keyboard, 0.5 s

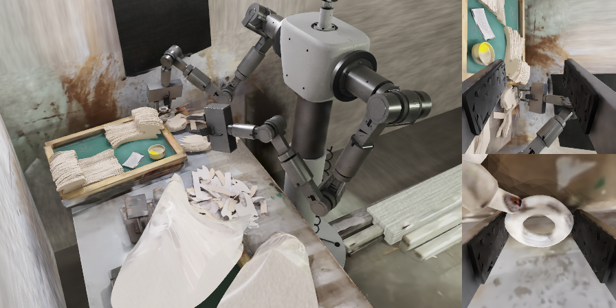R -342 1101 1845, -18 95 27, -91 -5 -42, 52. L -142 844 1303, -81 24 54, -15 -97 20, 47. Camera 1126, 0 60 80, 100 0 0

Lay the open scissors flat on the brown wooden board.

R> f5 x41
